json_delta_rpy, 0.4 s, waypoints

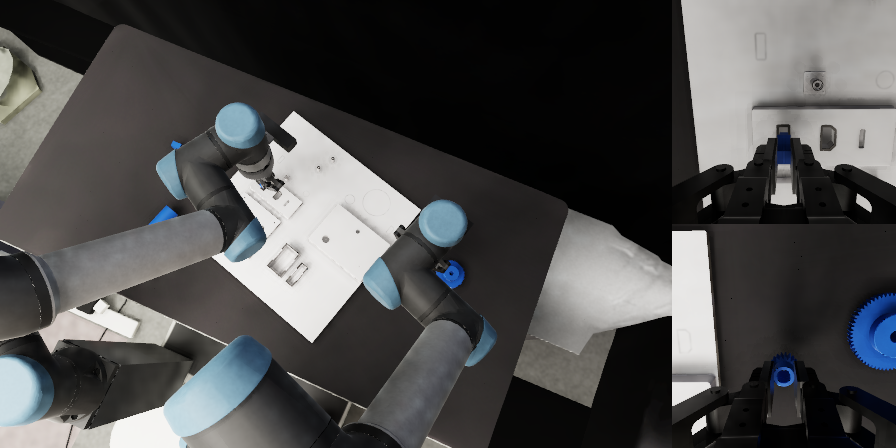R 522 -314 49, 0 0 -100, -30 -95 0, 14. L 548 58 56, 0 0 -100, -30 -95 0, 9. Camera 269 -231 1130, 22 9 -97, 39 -92 0

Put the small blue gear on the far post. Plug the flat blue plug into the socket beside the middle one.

{"right": {"position": {"x": -0.2, "y": 0.0, "z": 0.0}, "grip": 0.01}, "left": {"position": {"x": -0.1, "y": 0.2, "z": -8.0}, "rotation": {"roll": 0.1, "pitch": 0.1, "yaw": 0.2}, "grip": 0.00}}
